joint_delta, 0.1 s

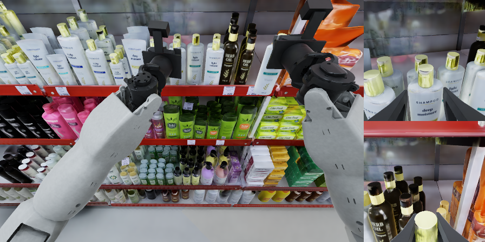R joints -28 -26 18 127 -51 -48 -48, 629 -178 847, 100 -1 -1, -1 -100 -1, 21. L joints 33 32 -30 -120 53 35 -37, 668 106 800, 97 -22 -1, -22 -97 0, 41. Torso joints -345. Base. Camera 157 62 1042, 68 2 -73, 2 -100 -1

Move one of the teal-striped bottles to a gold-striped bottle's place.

R501500500501500500500489 L501501501500500500500500 B500500500
